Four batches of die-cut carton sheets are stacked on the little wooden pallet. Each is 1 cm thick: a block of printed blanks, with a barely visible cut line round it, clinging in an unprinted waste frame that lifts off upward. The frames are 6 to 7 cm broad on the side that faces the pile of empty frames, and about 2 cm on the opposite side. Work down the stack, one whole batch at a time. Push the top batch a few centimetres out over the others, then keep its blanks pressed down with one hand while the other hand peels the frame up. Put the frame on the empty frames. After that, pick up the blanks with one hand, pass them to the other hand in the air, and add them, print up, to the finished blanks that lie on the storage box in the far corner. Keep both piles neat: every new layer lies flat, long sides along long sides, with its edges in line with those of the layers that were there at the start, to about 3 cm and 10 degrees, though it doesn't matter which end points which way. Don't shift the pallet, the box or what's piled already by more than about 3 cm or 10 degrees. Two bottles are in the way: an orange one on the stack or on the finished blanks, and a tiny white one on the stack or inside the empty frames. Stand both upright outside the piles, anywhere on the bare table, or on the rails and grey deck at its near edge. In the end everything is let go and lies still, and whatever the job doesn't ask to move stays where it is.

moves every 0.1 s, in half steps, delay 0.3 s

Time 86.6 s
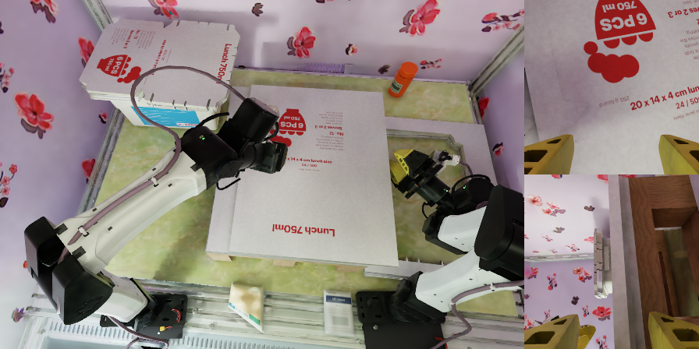C564 R575665346435502576501600498042 L501651340531582548592486464052

R470510485496492502500 L596516494506536515500
R472510485494494503500 L592518492506534515495
R474510487496496502500 L596522492504536516492
R474508487 L597526490504538516494
R477510488 L578526492503530514500
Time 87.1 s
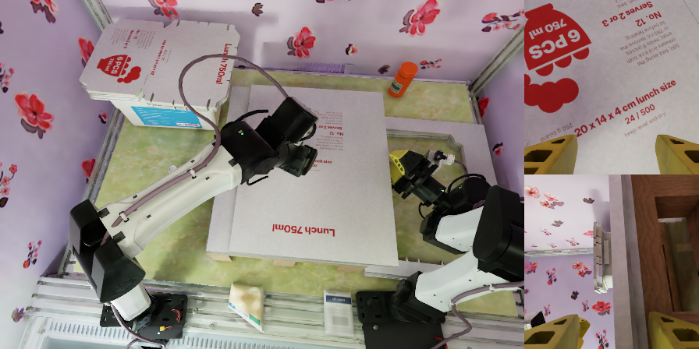C564 R572665345432502573501600498042 L518650339535582545583494445047

R481508490 L553544490501522512500
R483506494 L535556490499514510500
R483506494 L528566497499510506500
R485506494 L526580499498506504500
R489506493496502502460 L526590501498506502500
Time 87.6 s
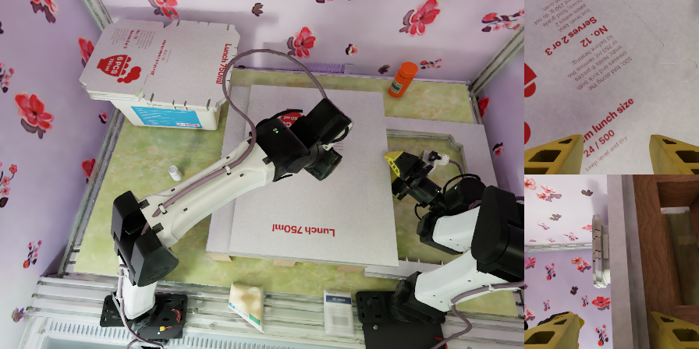C564 R569666344430502572501600498042 L531652337538583541572501431041

R491506493496502502460 L530580503
R491506493496502502481 L535560506504504496500
R491504493496500502491 L535546508503502494500
R491502495498500502491 L535532510505502493500
R493502495498500502491 L533528509504502496500
